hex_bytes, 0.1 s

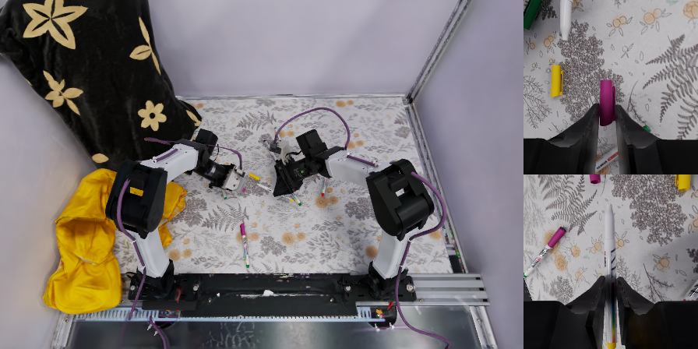R 33 895 457, -77 63 0, 41 49 77, 10. L -97 911 482, 71 70 -12, -41 27 -87, 13. Camera 972, -1 87 50, 100 2 0

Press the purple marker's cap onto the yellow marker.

7FB7FF8028017FA803FFF8317DB82B7EA812822FFF
